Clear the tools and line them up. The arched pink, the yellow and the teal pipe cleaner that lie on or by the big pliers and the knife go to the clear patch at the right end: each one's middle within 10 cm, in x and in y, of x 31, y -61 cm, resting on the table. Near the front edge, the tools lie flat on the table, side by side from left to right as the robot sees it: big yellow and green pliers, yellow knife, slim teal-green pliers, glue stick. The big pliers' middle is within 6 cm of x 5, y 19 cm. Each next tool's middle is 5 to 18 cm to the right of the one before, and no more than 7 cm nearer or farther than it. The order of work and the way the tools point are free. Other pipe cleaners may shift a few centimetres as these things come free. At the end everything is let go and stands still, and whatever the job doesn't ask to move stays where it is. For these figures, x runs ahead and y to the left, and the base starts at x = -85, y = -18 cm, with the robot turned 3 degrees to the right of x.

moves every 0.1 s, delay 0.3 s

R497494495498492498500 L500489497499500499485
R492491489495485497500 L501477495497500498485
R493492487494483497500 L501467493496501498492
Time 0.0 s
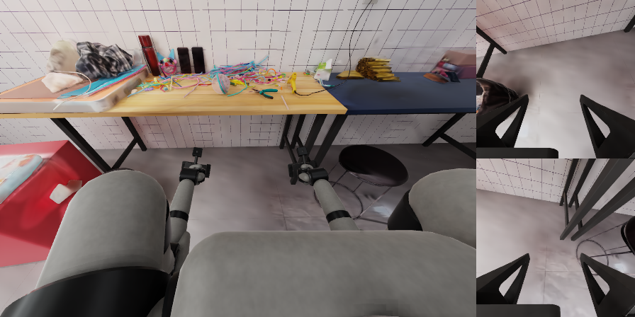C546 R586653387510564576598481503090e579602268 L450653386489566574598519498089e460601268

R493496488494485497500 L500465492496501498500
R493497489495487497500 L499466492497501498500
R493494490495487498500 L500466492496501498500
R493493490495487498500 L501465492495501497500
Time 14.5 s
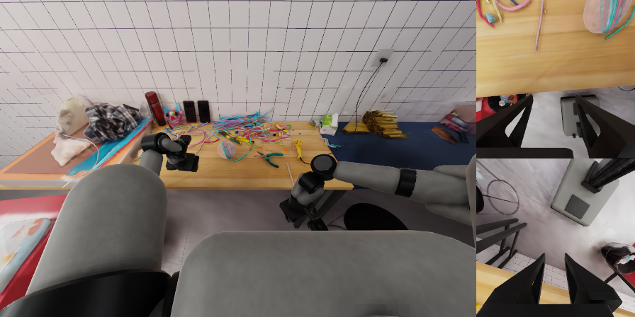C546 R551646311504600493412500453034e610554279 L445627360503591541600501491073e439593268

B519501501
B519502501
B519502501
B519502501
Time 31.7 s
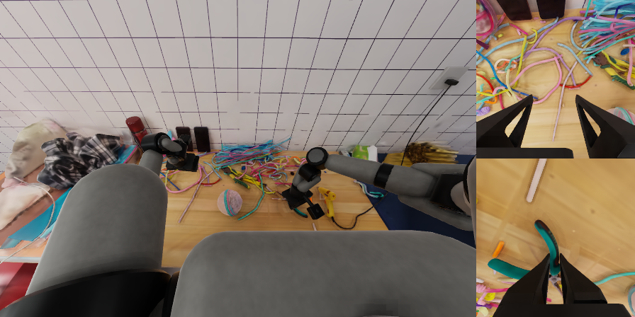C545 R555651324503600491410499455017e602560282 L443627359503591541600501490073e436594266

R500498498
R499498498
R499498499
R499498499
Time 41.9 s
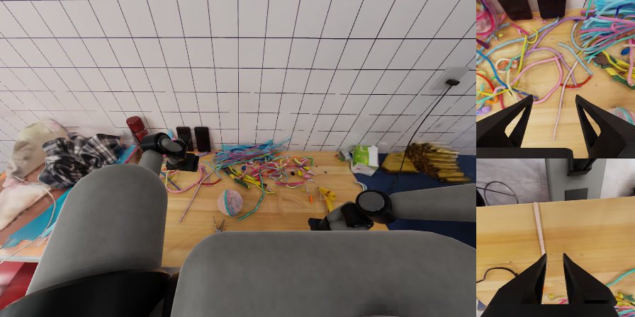C545 R567647290498600499400498510029e612526263 L443627359503591541600501490073e436594266

R510498502501499499500
R510498502
R510497502501498499500
R507497503
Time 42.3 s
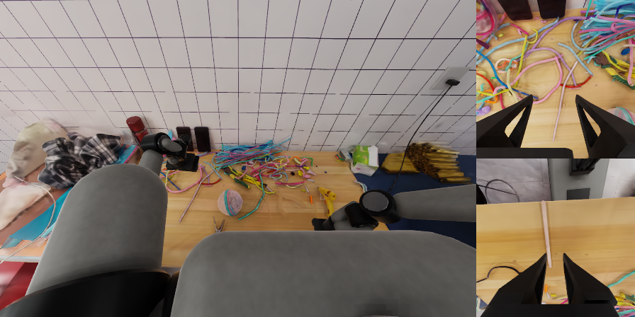C545 R570648290498600499400499508029e612525263 L443627359503591541600501490073e436594266

R503497502
R502498501
R502498501
R502498502
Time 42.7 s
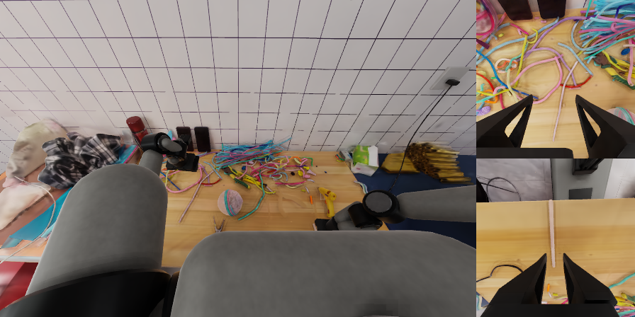C545 R572648290499600500400499506029e612525262 L443627359503591541600501490073e436594266

R501498502
R501498501
R501498501
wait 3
R500502500
R500505500
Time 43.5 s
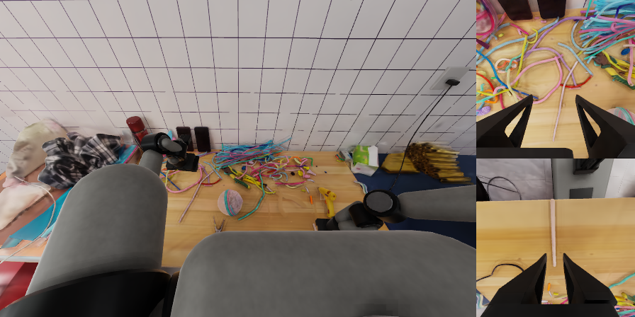C545 R573647290500600500400500506029e612524262 L443627359503591541600501490073e436594266

R501507500500499500500
R499508499
R499508500
R499508500
R499508500500499501500
R499506501
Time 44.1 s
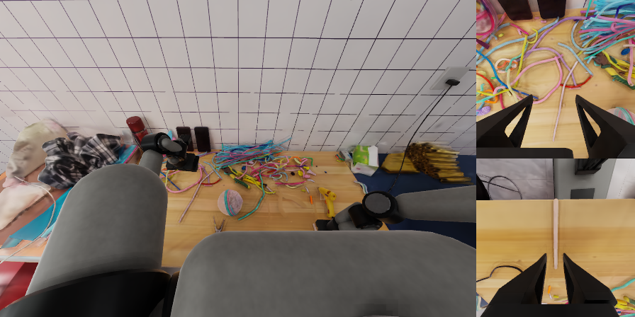C545 R574650290500600500400500505029e612526263 L443627359503591541600501490073e436594266

R499506501
R498507501
R498507502
R498506503
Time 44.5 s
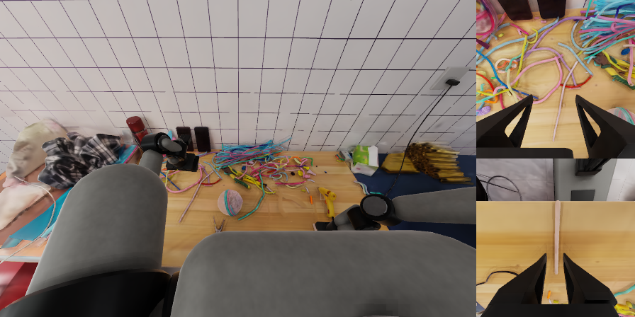C545 R574652290500600499400500503029e612528264 L443627359503591541600501490073e436594266

R498506504
R498506503
R497507503
R497507503
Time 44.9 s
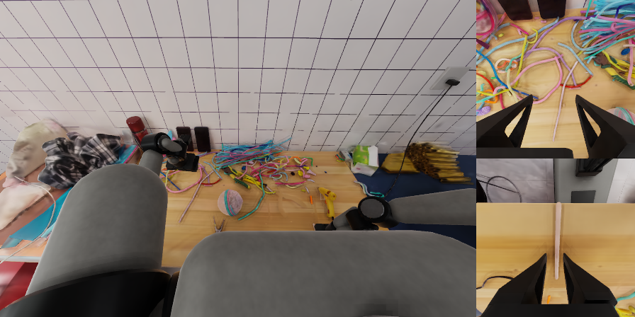C545 R574655289500600499400500503029e611530266 L443627359503591541600501490073e436594266

R498506503
R498506503
R498506503
R500500500500500500500
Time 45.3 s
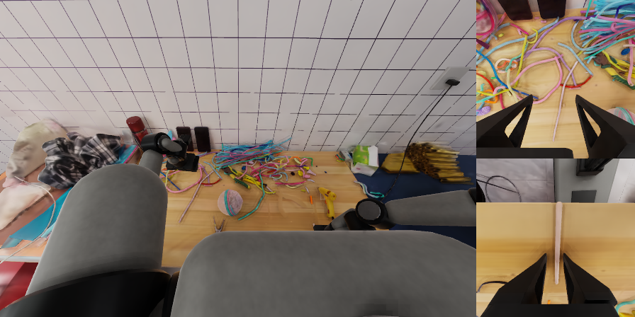C545 R574658289500600499400500503029e611531267 L443627359503591541600501490073e436594266

R500500500
R500500500
R500498501
R500498500
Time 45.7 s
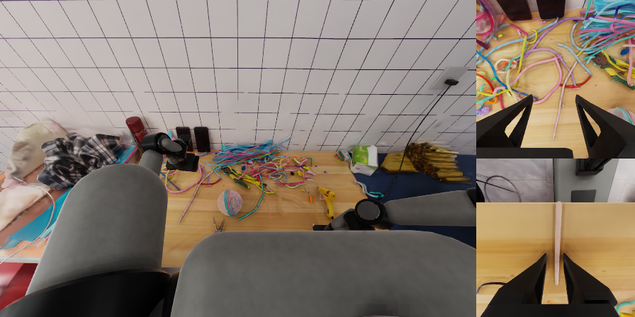C545 R574658289499600499400499503029e611532267 L443627359503591541600501490073e436594266

hold
R499499501500500500471
R499499501500500500471
R499499500500500500485
R499499500500500500495
R499499500500500500495
R500499500500500500495
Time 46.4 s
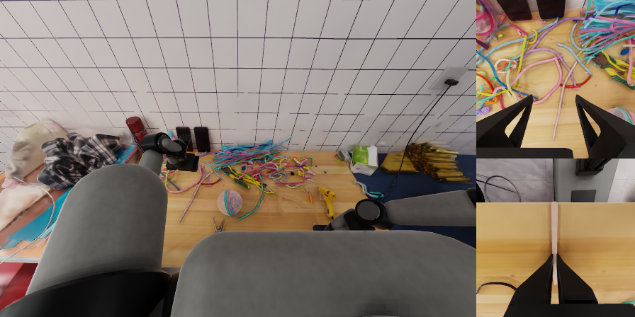C545 R574658289499600499400499503006e611532267 L443627359503591541600501490073e436594266

R500489500
R500480500
R502471502
R504469499
R503480499
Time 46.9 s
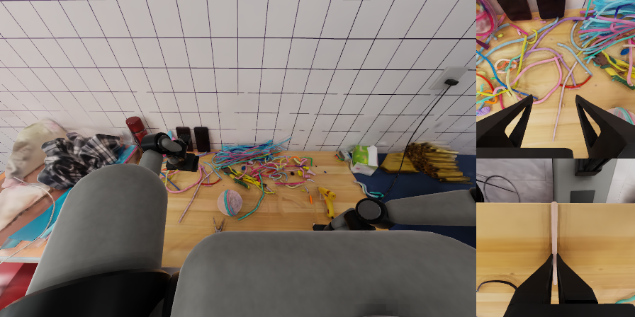C545 R573656290499600499400499503006e611530266 L443627359503591541600501490073e436594266

R503492501
R502499498
R501500497
R501501497
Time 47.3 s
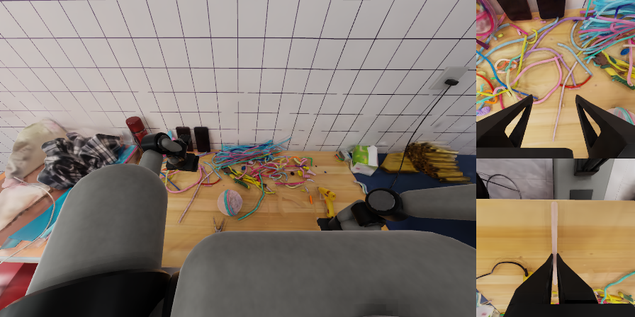C545 R574646291499600500400499502006e612523261 L443627359503591541600501490073e436594266

R501501497
R501500497
hold
hold
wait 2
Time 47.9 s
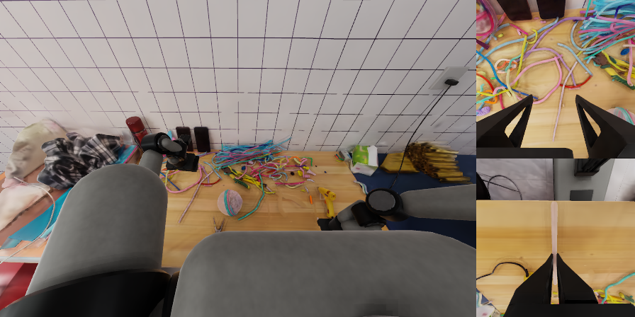C545 R574646290499600500400499503006e612523261 L443627359503591541600501490073e436594266

R488499501
R475500503
R462499505
R458499506
R459499508
R459499509502499501495
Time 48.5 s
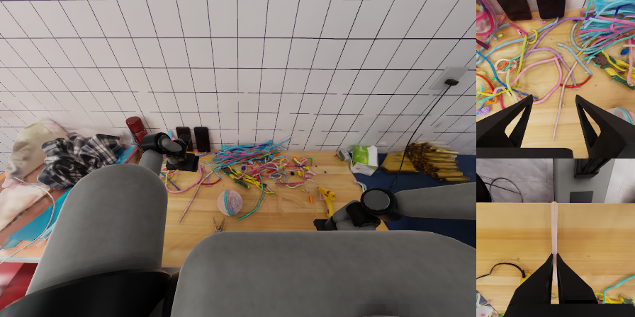C545 R569647289501600498400501503006e611525263 L443627359503591541600501490073e436594266

R458499507
R458498507
R472498506
R472498505
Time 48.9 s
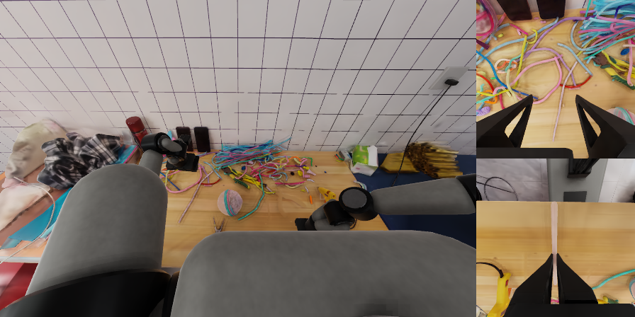C545 R555647291501600498400501502006e609530270 L443627359503591541600501490073e436594266

R468499507
R457498509502500502495
R470498505
R471498503
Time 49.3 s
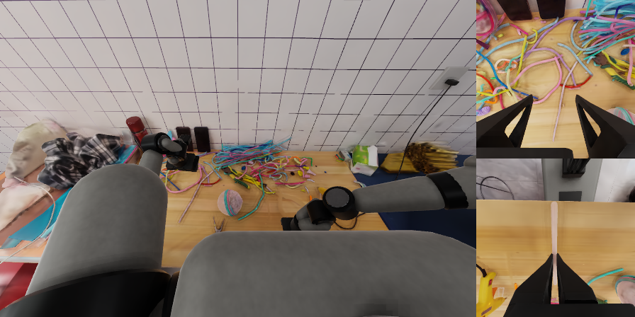C545 R543647292501600498400501502006e606535276 L443627359503591541600501490073e436594266

R468499507
R457498509502499501495
R472498505
R472500504
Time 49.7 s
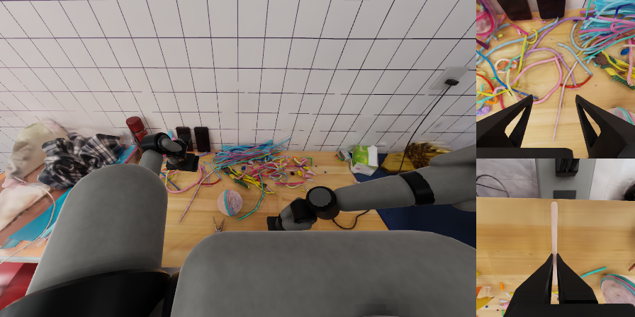C545 R532647293500600499400500501006e602541282 L443627359503591541600501490073e436594266

R471502507
R466501506e485522510
R475506503e488520506
R485511503
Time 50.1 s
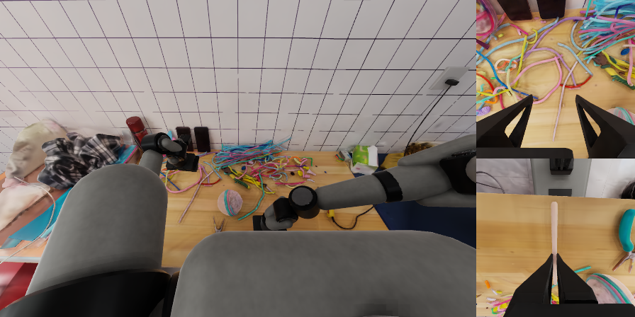C545 R521648294501600500400501500006e597547287 L443627359503591541600501490073e436594266

R489512505
R491506506
R493505506
R496505506
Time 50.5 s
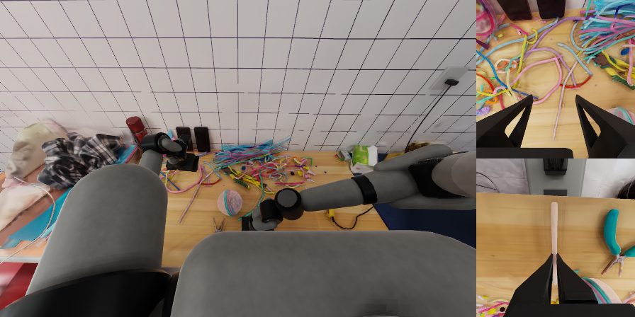C545 R513651294500600499400500500006e592555290 L443627359503591541600501490073e436594266

R496506505
R495504505
R495505505
R495505505
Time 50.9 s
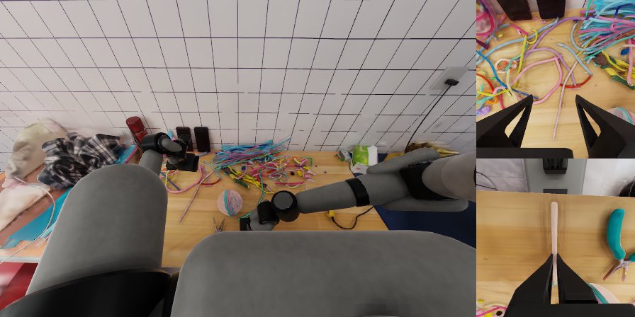C545 R512654294501600499400501500006e590557290 L443627359503591541600501490073e436594266

R496504504
R496501504501501502523
R496499505501501502523
R496499505501501502519
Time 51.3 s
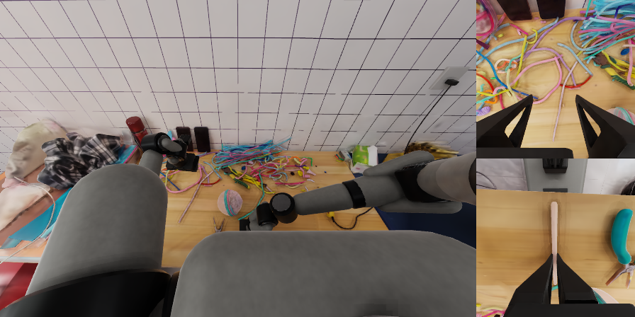C545 R511657294501600499400501500006e589559290 L443627359503591541600501490073e436594266

R496499505
R496498504
R497498503
R498498502
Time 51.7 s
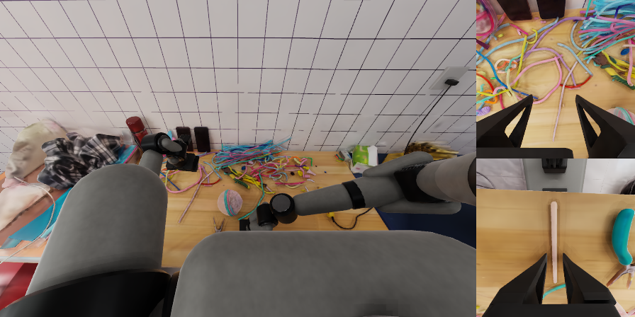C545 R511657294501600499400501500027e589559290 L443627359503591541600501490073e436594266

R499499502
hold
hold
hold
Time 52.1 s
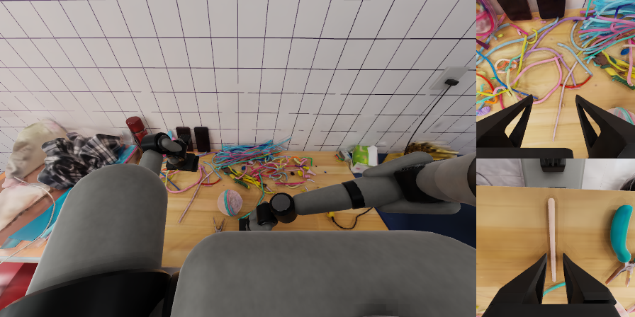C545 R511657295500600499400500501027e589559290 L443627359503591541600501490073e436594266

R501487501
R502474502
R504460509
R508454518
R508458530498508499500
R508465536496514499500
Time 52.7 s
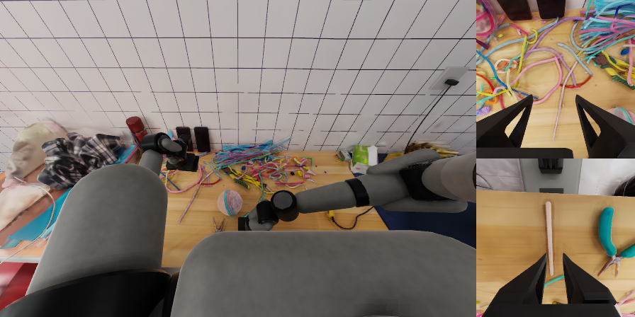C545 R509651295498600499400498501027e590556290 L443627359503591541600501490073e436594266

R507476538496515499500
R507483534496512498500
R505487530495510499500
R501490531496510500500
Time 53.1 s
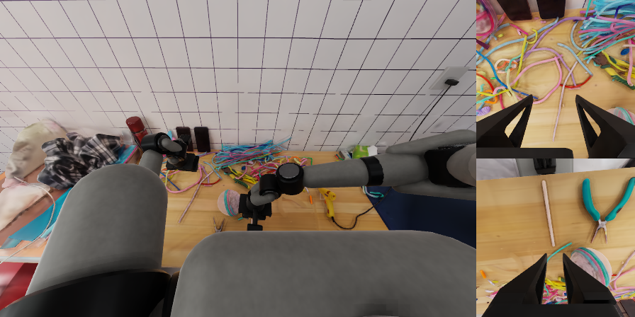C545 R510635307496600497401497514027e594548291 L443627359503591541600501490073e436594266

R496493532496510500500
R495495531496509500500
R493498530496508500500
R491502529496508501500
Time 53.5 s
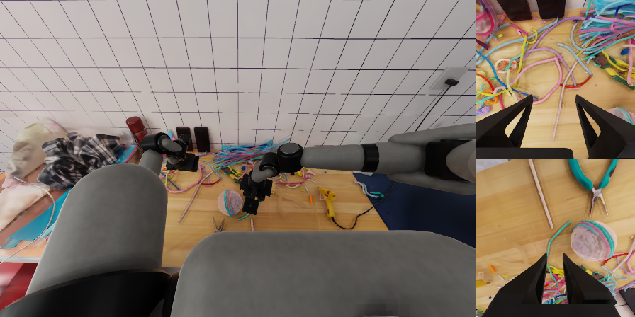C545 R512630322495600493405498530027e593547292 L443627359503591541600501490073e436594266

R490503528496508501500
R488504528496507501500
R487506528496507501500
R487507527496506502500
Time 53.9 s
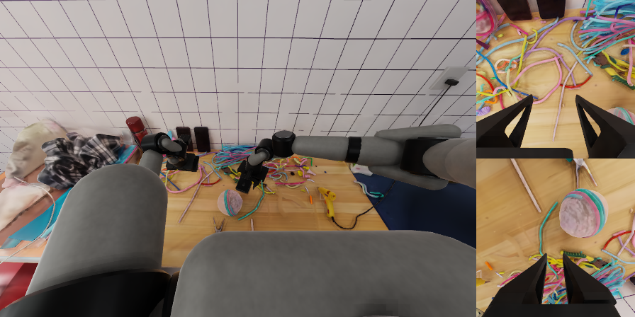C545 R509630336493599490410498544027e587550296 L443627359503591541600501490073e436594266

R487506523496505502500
R488506520497505501500
R489504516497504500500
R491503512498502500500
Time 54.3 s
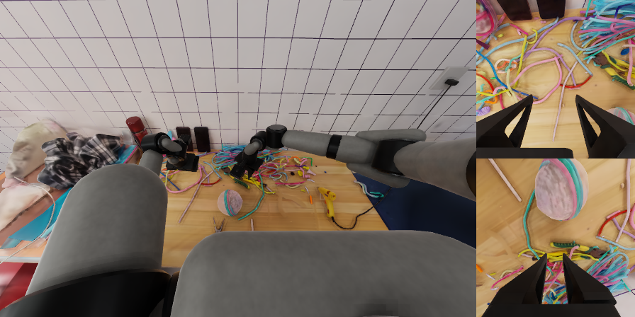C545 R506632349490599488416498554027e579554300 L443627359503591541600501490073e436594266

R494502510499501500500
R495502507499501501500
R497502506498501500500
R497502505
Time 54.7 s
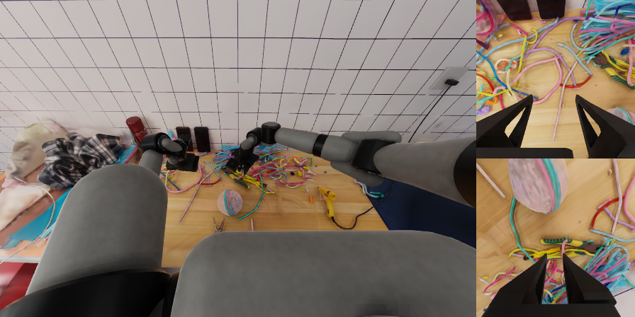C545 R502634357488598486419498559027e571557303 L443627359503591541600501490073e436594266

R497501504499500500500
R496500504499501500500
R498501505e490494504
R499501503e492493503
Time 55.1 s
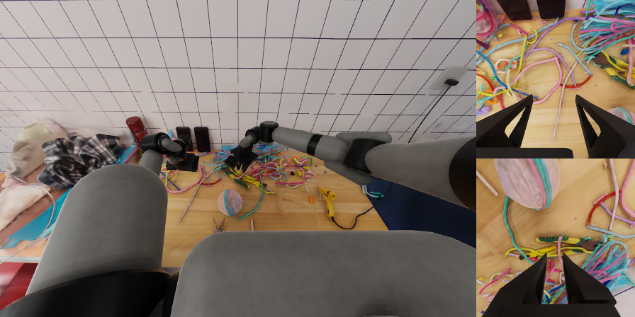C545 R501635360487598485421499561027e567558304 L443627359503591541600501490073e436594266

R499498501
R497496499
R497498498
R498499498
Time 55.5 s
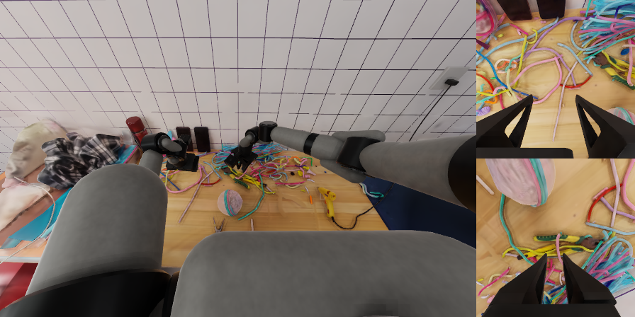C545 R501636362487598484423500563027e565557305 L443627359503591541600501490073e436594266

R498498498
R498498498
R500499499
hold
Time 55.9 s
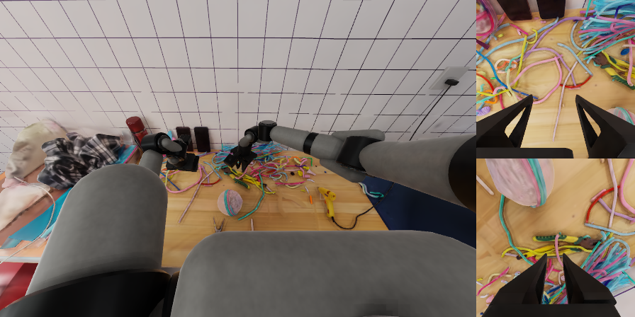C545 R501636362487598485422499563027e565557305 L443627359503591541600501490073e436594266

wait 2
R499512499
R498524499500499501500
R498528498
R498528496
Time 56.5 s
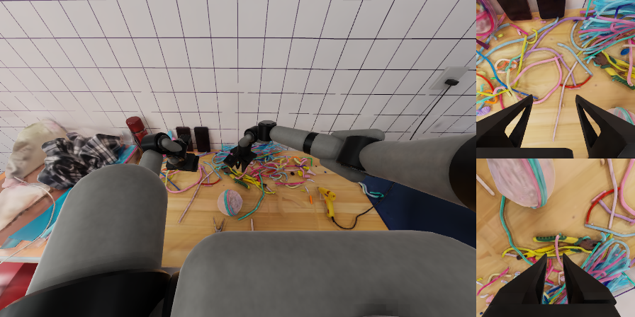C545 R500636362487598484422499562027e564557305 L443627359503591541600501490073e436594266

R497520499
R497516500
R498512500
R499509500
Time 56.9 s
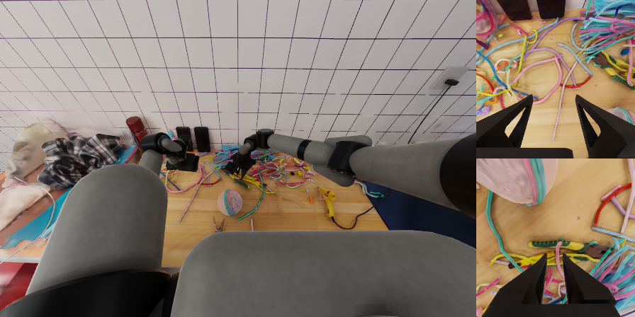C545 R500646361487598484421499561027e560561304 L443627359503591541600501490073e436594266

R498505500500500500472
R499502500500500500472
R499500501500500500485
hold
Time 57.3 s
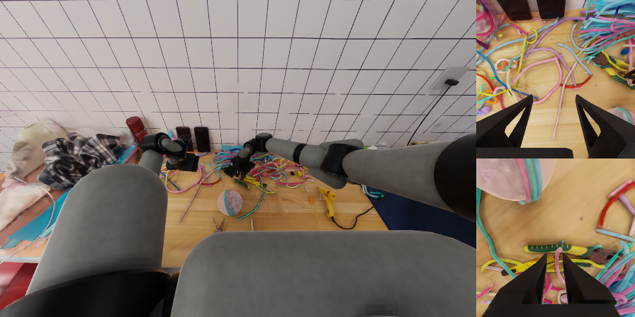C545 R500650361487598484421499561021e557562304 L443627359503591541600501490073e436594266

hold
hold
R500495495497501502496
R500491491495500503496
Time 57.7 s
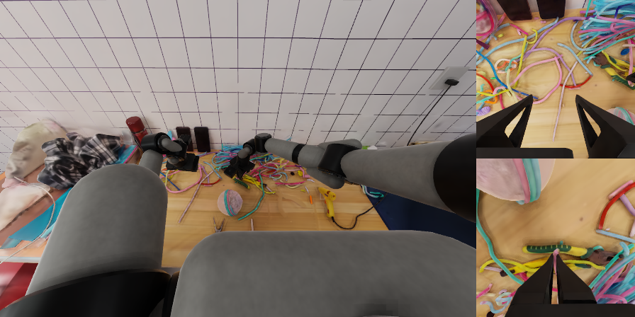C545 R499651361487598484420499561004e556563304 L443627359503591541600501490073e436594266

R501489488495500503496
R503489489495500503496
R503489487495500503496
R504489489495500502496
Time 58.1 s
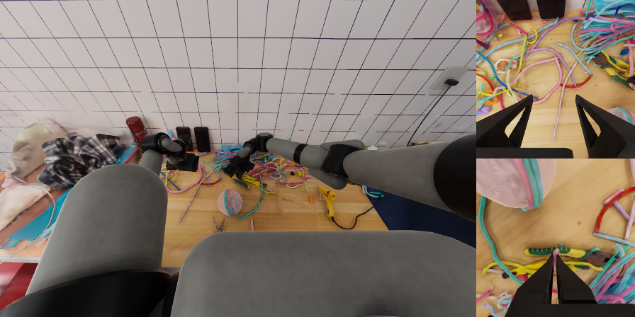C545 R498649359483597481421498561004e558563304 L443627359503591541600501490073e436594266

R504489490495500502496
R503488491495500502496
R503483492497500501496
R503478493
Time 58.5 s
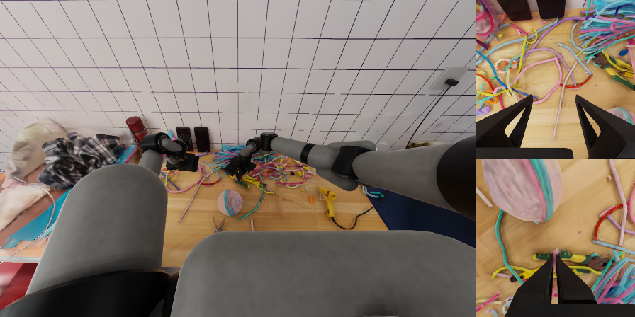C545 R498644354478594474421498561004e564563303 L443627359503591541600501490073e436594266

R503474494
R505473496
R505484498
R505495499
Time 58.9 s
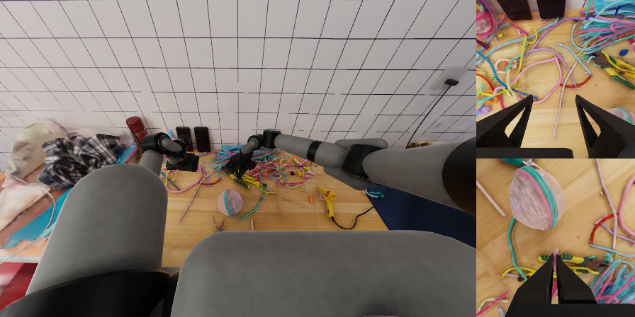C545 R497637351475592471421497561004e568561303 L443627359503591541600501490073e436594266

R503501498
R503502498
R502501498
R502500498
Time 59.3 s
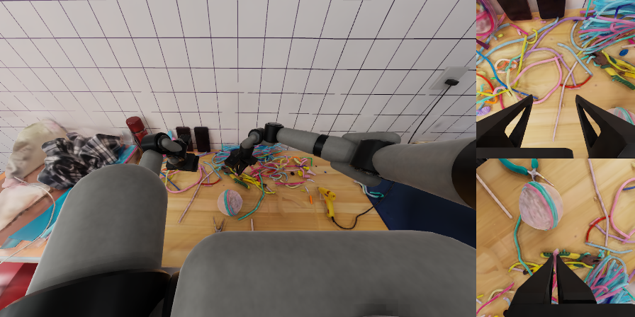C545 R498631351475593472420497560004e571558303 L443627359503591541600501490073e436594266

R501500498
hold
hold
hold
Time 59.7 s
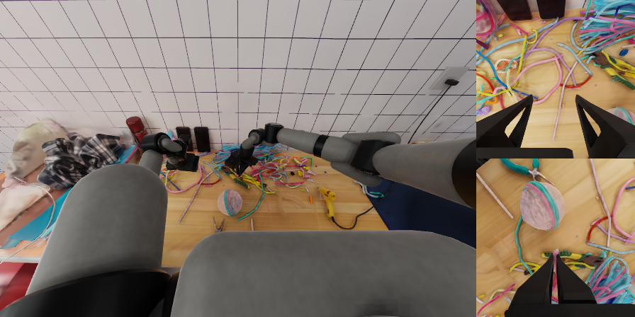C545 R498632350476593471420498561004e572558303 L443627359503591541600501490073e436594266

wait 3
R510498503500507500496
R521498505500514499496
R530498509501519499496
R531497511501520499496
R530496510501519499496
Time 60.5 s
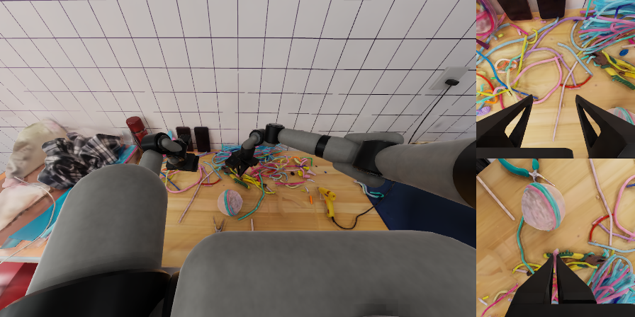C545 R500632350475593472424499565004e574557302 L443627359503591541600501491073e436594266

R529496510501519499496
R529496509502520499496
R529496510502520499496
R530497509501519499496
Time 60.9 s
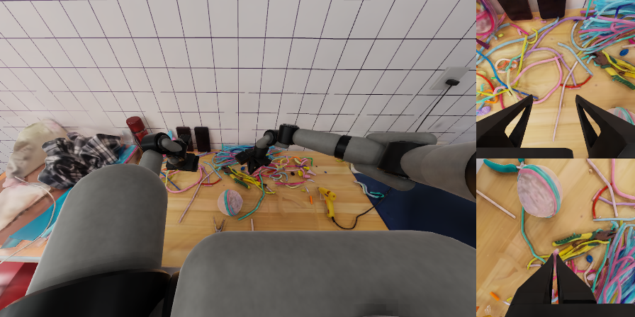C545 R512631353470593479445501583004e584555298 L443627359503591541600501490073e436594266

R530496510501519499496
R529496510502520499496
R528495511502520499496
R529495512502520499496
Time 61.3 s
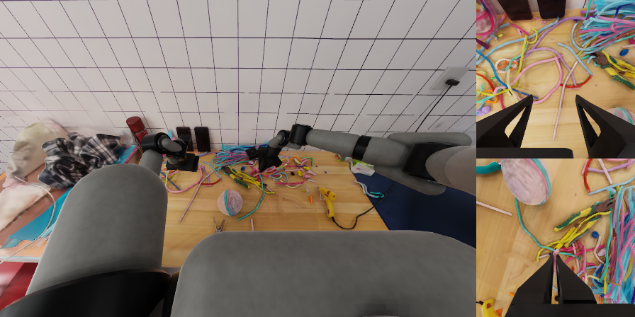C545 R523631355467594487469502595004e592552294 L443627359503591541600501490073e436594266

R530496511502520499496
R529497510501520499496
R529497510501520499496
R529497511502519499496
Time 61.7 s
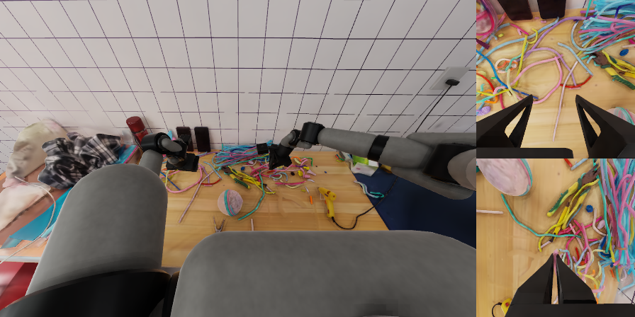C545 R535629358467594498496501600004e597550290 L443627359503591541600501490073e436594266

R529497510502519499496
R530498509501520499496
R529499509501520499496
R530500509501520499496
